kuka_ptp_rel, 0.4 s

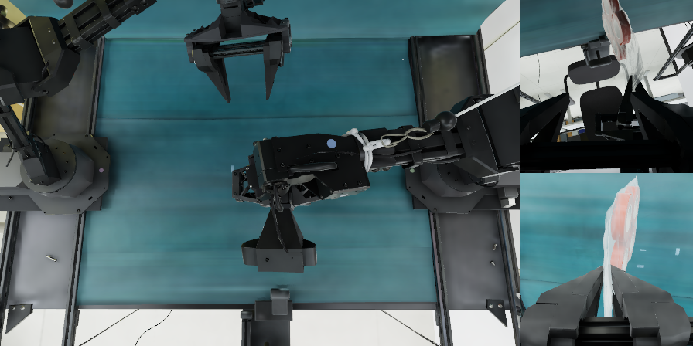R joints 10 21 -31 3 111 -79, -81 -57 253, -1 -20 -98, 0 98 -20, 2. L joints 26 25 -39 -43 108 -73, 72 14 311, -65 -15 -75, -1 -98 21, 60. Camera -155 -6 781, 20 0 -98, 0 -100 0

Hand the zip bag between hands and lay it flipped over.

R: PTP_REL {A1 0.02, A2 -0.14, A3 0.47, A4 0.00, A5 -0.12, A6 0.01}
R: GRIP(0.0)
L: PTP_REL {A1 -3.52, A2 11.74, A3 -19.98, A4 -2.05, A5 3.49, A6 -8.78}
L: GRIP(58.5)
